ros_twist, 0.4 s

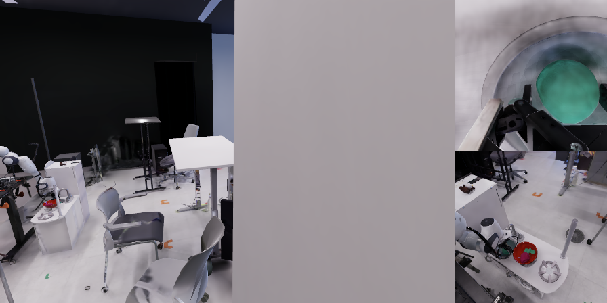R 572 193 -24, 7 0 -100, -4 100 -1, 74. Camera 1980 -2633 1281, 22 94 -26, 97 -23 0

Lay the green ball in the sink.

twist: {linear: {x: -0.013, y: -0.054, z: 0.183}, angular: {x: -0.01, y: 0.10, z: 0.00}}
gripper: {position: 0.087}
